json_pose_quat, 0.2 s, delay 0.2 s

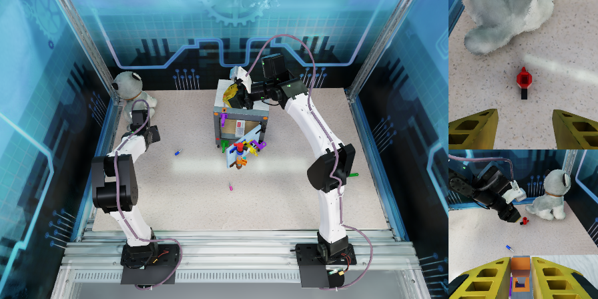R 445 35 320, 12 92 -37, 99 -13 0, 14. L 459 367 83, 60 21 -77, 32 -95 -1, 46. Camera -151 34 984, 51 1 -86, 0 -100 -1
{"right": {"position": [0.445, 0.035, 0.320], "rotation": [0.368, -0.622, -0.547, -0.423], "gripper": 0.014}, "left": {"position": [0.459, 0.367, 0.083], "rotation": [0.059, -0.928, -0.150, -0.335], "gripper": 0.046}}

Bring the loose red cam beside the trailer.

{"right": {"position": [0.446, 0.035, 0.317], "rotation": [0.369, -0.622, -0.548, -0.420], "gripper": 0.000}, "left": {"position": [0.474, 0.376, 0.076], "rotation": [0.053, -0.929, -0.140, -0.339]}}
